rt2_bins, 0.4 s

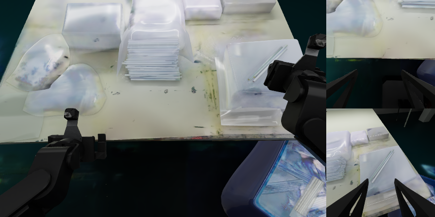R 644 -215 865, 80 -20 -56, -25 -97 0, 59. L 488 343 723, 49 1 -87, 2 -100 -1, 100. Camera 331 123 1280, 43 -2 -90, -2 -100 2

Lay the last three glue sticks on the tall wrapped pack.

1 128 128 128 128 128 128 103 128 128 128 128 128 128 0
